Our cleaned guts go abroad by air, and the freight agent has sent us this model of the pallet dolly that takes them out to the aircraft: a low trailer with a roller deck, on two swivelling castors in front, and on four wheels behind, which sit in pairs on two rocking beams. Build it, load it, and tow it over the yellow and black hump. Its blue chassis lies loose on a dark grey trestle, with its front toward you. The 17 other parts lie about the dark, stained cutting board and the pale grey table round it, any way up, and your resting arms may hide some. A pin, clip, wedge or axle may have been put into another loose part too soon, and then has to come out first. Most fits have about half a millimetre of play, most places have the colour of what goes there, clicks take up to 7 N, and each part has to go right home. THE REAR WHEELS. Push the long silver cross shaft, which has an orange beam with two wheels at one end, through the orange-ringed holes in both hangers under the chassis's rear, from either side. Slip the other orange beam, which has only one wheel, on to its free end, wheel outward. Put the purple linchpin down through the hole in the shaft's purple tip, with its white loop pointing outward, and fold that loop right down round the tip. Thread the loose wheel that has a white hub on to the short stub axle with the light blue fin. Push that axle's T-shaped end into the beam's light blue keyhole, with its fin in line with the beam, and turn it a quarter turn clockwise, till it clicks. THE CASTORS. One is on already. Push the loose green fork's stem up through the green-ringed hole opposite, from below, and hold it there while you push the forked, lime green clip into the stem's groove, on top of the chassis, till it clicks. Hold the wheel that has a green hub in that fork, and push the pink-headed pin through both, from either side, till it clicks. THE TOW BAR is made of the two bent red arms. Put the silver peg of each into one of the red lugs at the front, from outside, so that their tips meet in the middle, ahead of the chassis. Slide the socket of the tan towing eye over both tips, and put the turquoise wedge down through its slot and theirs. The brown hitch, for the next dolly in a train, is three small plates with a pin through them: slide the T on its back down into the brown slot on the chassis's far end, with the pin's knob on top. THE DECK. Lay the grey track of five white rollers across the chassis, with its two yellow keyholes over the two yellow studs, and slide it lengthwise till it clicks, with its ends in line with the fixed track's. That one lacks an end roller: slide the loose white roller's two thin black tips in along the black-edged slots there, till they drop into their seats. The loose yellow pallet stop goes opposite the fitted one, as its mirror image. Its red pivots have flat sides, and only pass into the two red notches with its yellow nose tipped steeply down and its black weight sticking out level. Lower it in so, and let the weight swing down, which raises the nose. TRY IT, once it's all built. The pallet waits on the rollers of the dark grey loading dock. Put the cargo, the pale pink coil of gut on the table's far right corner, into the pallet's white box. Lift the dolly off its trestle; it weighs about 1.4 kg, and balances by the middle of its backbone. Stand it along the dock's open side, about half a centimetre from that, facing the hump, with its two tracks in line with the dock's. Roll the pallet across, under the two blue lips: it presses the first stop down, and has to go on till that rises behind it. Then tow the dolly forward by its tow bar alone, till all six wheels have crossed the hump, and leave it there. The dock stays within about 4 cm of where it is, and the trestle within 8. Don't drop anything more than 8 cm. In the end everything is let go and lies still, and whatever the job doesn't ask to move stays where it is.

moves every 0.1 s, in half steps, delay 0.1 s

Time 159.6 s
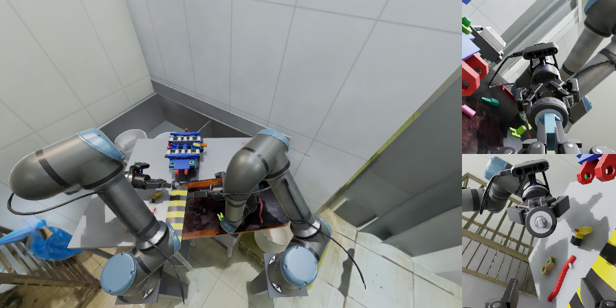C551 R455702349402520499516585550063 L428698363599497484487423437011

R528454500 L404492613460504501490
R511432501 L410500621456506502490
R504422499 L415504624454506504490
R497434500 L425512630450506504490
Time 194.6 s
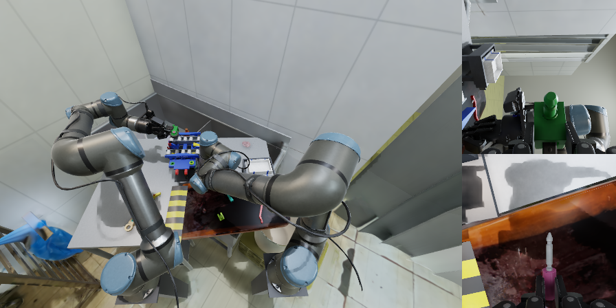C551 R471710375487599497597512479013 L431659414598500478500400500032

R450374558511590558490
R447376558506588562490
R442378562497584567490
R442380562494578572490
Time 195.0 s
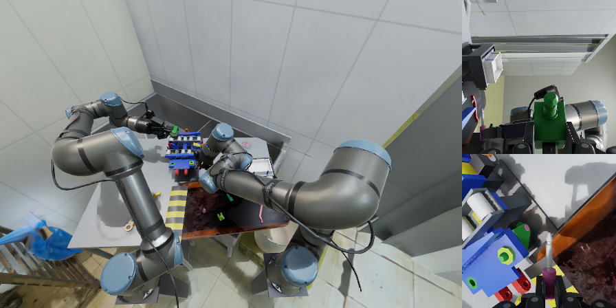C551 R462690385457589516566542438013 L431659414598500478500400500032

R442380565486570578490
R443382564481566582490
R440384563474556585490
R440380563472550589490
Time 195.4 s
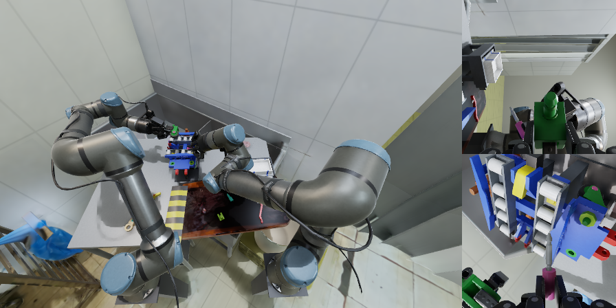C551 R450664398427558537499553415013 L431659414598500478500400500032

R440382563465538594490
R442384562464532598490
R452410552466518589490
R463432543472512577490
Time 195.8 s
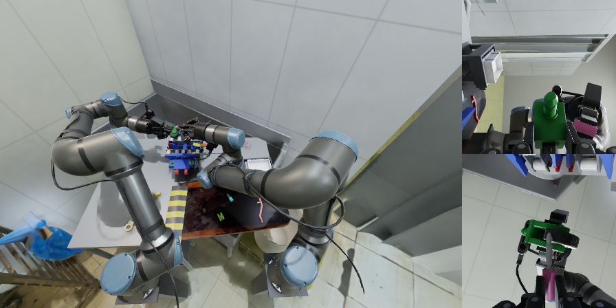C551 R439642409413516546457519412012 L431659414598500478500400500032

R479476525482504548490
R488500517488502530490
R495514504495500509490
R497508503
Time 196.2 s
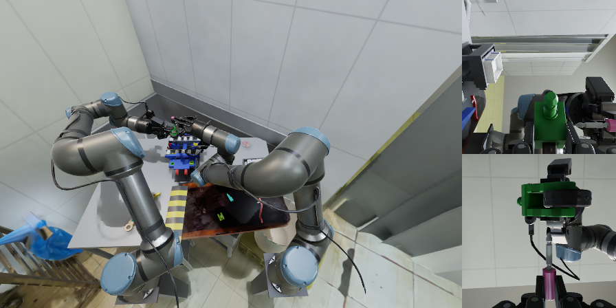C551 R436638412412499547453500412012 L431659414598500478500400500032

R501504502
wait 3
R496506495
R491510489
R488510482500500497490
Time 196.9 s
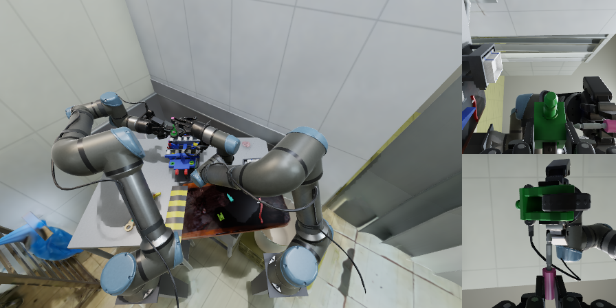C551 R436639412412499547453500412012 L431659414598500478500400500032

R488510482
R491506489
R496502495
hold
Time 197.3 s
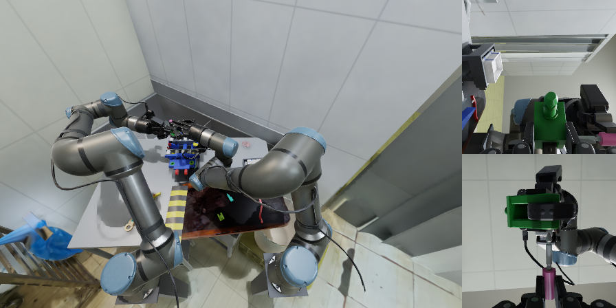C551 R434641409412501547453500412012 L431659414598500478500400500032

hold
R499502498
R497502497502498499490
R499506498
R499510498
R500510503
R501510502
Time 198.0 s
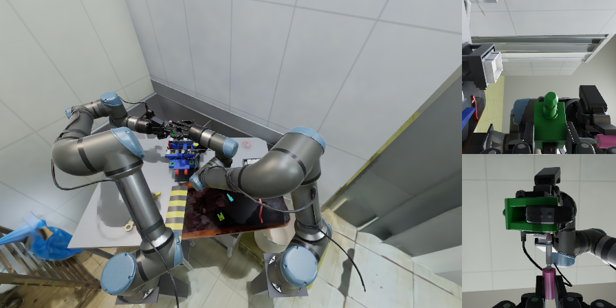C551 R434642409411501546454501411013 L431659414598500478500400500032

R501506502
hold
hold
hold
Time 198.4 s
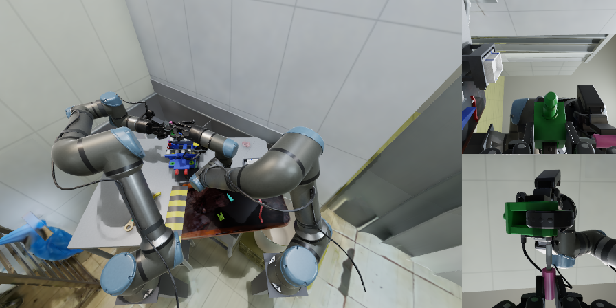C551 R434642409411501546454501411013 L431659414598500478500400500032

R500504500
R500506500
R500510500
R500512500
R500512500
R501510502
